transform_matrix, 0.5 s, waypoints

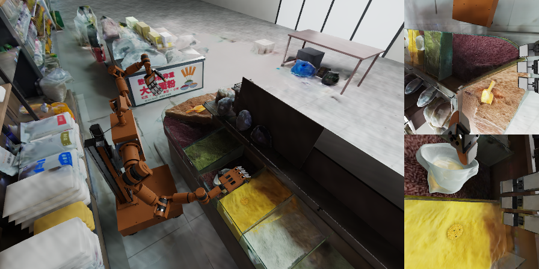R 684 -486 243, 9 28 -96, -79 61 10, 81, tips -133 -43 139, -182 -132 129, -161 -164 127, -137 -191 114. L 455 676 498, 63 -72 -29, -48 -6 -88, 121, tips -131 38 143, -216 178 107, -191 209 105, -162 233 93. Base. Head 0 41. Camera 161 -1171 1517, 27 67 -69, 93 -38 0
right matrix: -0.612 -0.786 0.090 0.684 -0.742 0.610 0.280 -0.486 -0.275 0.105 -0.956 0.243; gripper: 0.081; thumb: -0.133 -0.043 0.139; index: -0.182 -0.132 0.129; middle: -0.161 -0.164 0.127; ring: -0.137 -0.191 0.114
left matrix: -0.608 -0.479 0.633 0.455 -0.694 -0.065 -0.717 0.676 0.385 -0.875 -0.293 0.498; gripper: 0.121; thumb: -0.131 0.038 0.143; index: -0.216 0.178 0.107; middle: -0.191 0.209 0.105; ring: -0.162 0.233 0.093
base: 0.000 0.000 0.000
head: 0.000 0.717

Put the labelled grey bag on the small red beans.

right matrix: -0.612 -0.786 0.090 0.684 -0.742 0.609 0.280 -0.486 -0.275 0.105 -0.956 0.243; gripper: 0.080; middle: -0.160 -0.163 0.127
left matrix: -0.608 -0.480 0.632 0.456 -0.694 -0.066 -0.717 0.675 0.386 -0.875 -0.293 0.497; thumb: -0.132 0.038 0.143; index: -0.216 0.177 0.107; middle: -0.191 0.208 0.106; ring: -0.161 0.233 0.094
base: 0.005 -0.011 -0.049
